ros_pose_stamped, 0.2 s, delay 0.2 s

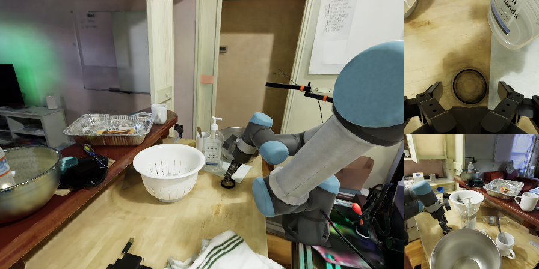R 286 -133 47, 33 -9 -94, -26 -97 0, 82. Camera 247 613 529, 20 -91 -37, -97 -23 4
pose: {position: {x: 0.2863, y: -0.1332, z: 0.0470}, orientation: {x: 0.976, y: -0.128, z: 0.174, w: 0.025}}
gripper: {position: 0.0815}

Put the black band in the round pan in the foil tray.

pose: {position: {x: 0.2858, y: -0.1295, z: 0.0452}, orientation: {x: 0.976, y: -0.128, z: 0.173, w: 0.023}}
gripper: {position: 0.0849}
